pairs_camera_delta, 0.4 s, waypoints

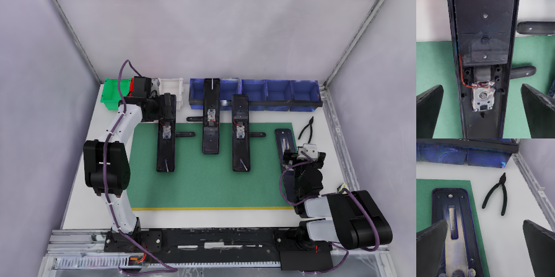R 367 42 960, 21 -84 50, 96 7 -28, 85. L -191 -90 1021, 20 -8 98, 97 -10 -21, 85. Camera 972, 1 -48 -88

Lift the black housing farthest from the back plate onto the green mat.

R: position x=+0 y=+0 z=+0 | L: position x=+6 y=+5 z=+12 rotation rx=+2.0 ry=+0.5 rz=+0.7
